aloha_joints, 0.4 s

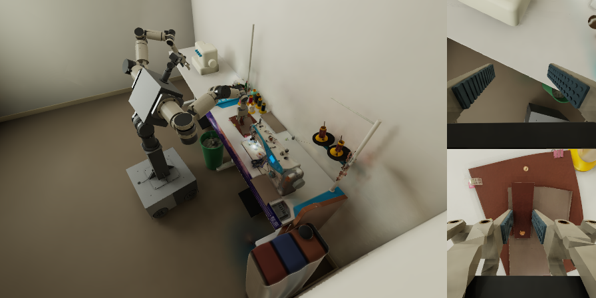R joints 46 105 63 33 -130 -56 102, 732 -261 44, 21 26 -94, 92 -39 9, 29. L joints -95 43 50 -101 78 -66 123, 639 470 208, 41 11 -91, 26 -97 0, 76. Base. Head -46 47. Camera -168 -1273 1254, 37 53 -76, 82 -58 0
[-1.658, 0.751, 0.872, -1.767, 1.365, -1.145, 2.151, 1.00, 0.798, 1.827, 1.096, 0.570, -2.266, -0.986, 1.774, 0.39, 0.000, 0.000, 0.000, -0.800, 0.822]

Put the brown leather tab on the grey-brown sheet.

[-1.658, 0.751, 0.872, -1.767, 1.365, -1.145, 2.151, 1.00, 0.790, 1.826, 1.095, 0.566, -2.265, -0.981, 1.774, 0.58, 0.000, 0.000, 0.000, -0.799, 0.823]
